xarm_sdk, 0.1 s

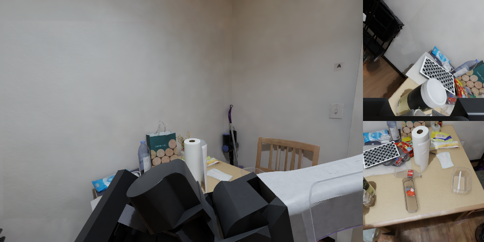R 436 363 263, 91 19 -36, 38 -70 61, 30. Camera 164 455 525, 79 -60 -14, -61 -79 -4
arm.set_servo_cartesian([436.3, 362.6, 263.3, 120.4, -45.4, 79.1])
arm.set_gripper_position(343)

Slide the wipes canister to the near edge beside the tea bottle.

arm.set_servo_cartesian([439.5, 377.3, 261.6, 109.1, -32.5, 84.7])
arm.set_gripper_position(203)
